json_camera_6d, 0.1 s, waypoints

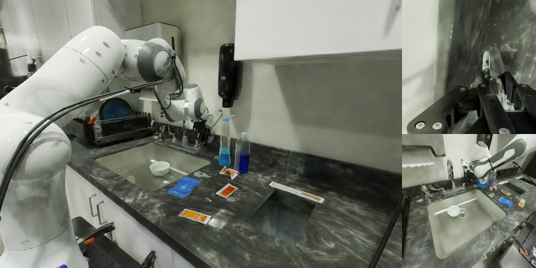R 30 50 1131, 22 80 55, -48 58 -65, 25. Camera 404, 0 -96 -27
{"arm": {"position": [0.030, 0.050, 1.131], "rotation": [0.848, 0.123, -0.516, -0.482, 0.585, -0.653], "gripper": 0.025}}

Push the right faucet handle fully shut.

{"arm": {"position": [0.039, 0.024, 1.152], "rotation": [0.852, 0.125, -0.509, -0.473, 0.601, -0.644], "gripper": 0.024}}
